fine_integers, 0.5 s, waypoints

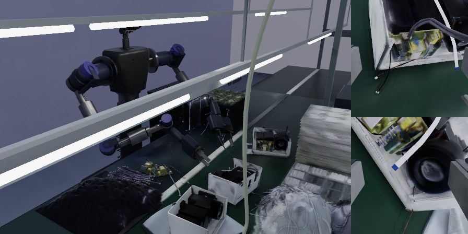R 652 -176 111, 90 -7 -43, 33 -55 77, 58. L 698 -41 177, 61 -52 -60, -39 -85 34, 71. Camera 1330 -1475 897, -53 78 -34, 83 56 0
65188,-17576,11105,20187,10337,12190,5818,69833,-4079,17745,24195,-3193,10307,7057

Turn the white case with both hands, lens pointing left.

66149,-24776,13283,25879,3094,15244,5305,69832,-4093,17758,24192,-3198,10313,7079
